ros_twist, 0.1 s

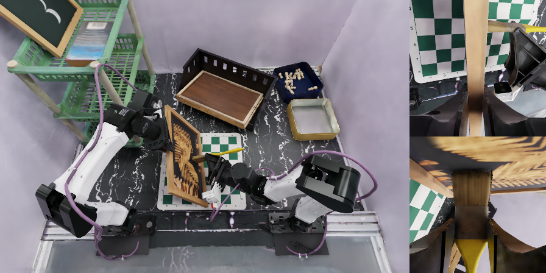R 214 7 94, 49 80 -35, 1 40 92, 37. L 208 140 212, 27 -36 -89, 10 -91 40, 15. Camera -183 15 948, 50 1 -86, -1 -100 -2

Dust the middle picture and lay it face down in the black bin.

right_twist: {linear: {x: 0.002, y: -0.064, z: 0.129}, angular: {x: -0.32, y: -0.01, z: 0.07}}
right_gripper: {position: 0.000}
left_twist: {linear: {x: -0.004, y: 0.009, z: 0.053}, angular: {x: 0.00, y: 0.00, z: 0.00}}
left_gripper: {position: 0.000}
